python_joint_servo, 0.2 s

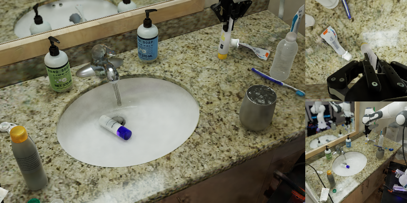R joints -29 25 -5 -96 1 121 -8, 555 -365 124, -2 0 -100, 45 89 -1, 16. Camera 82 532 771, 47 -53 -71, -75 -66 0
arm.servo_j([-0.507, 0.441, -0.082, -1.676, 0.024, 2.109, -0.146])
arm.gripper.move(0.016)

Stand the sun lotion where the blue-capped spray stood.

arm.servo_j([-0.510, 0.448, -0.077, -1.688, 0.035, 2.144, -0.151])
arm.gripper.move(0.000)
